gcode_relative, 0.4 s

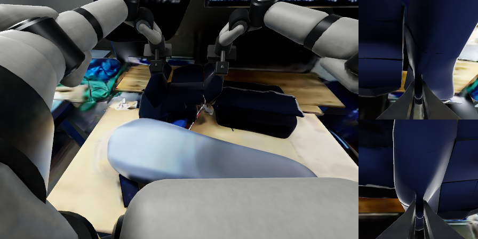R 610 -108 289, 30 -6 -95, 16 99 -1, 9. L 627 134 292, 31 1 -95, -2 100 0, 9. Base. Camera 62 58 571, 68 0 -73, -1 -100 -1

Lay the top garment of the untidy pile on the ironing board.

T1 G91 G1 X0.0 Y0.0 Z0.0 A0.0 B0.0 C0.0 S0.0
T2 G91 G1 X0.0 Y0.0 Z0.0 A0.0 B0.0 C0.0 S0.0
M100 (base) -11.4 1.1 -2.3
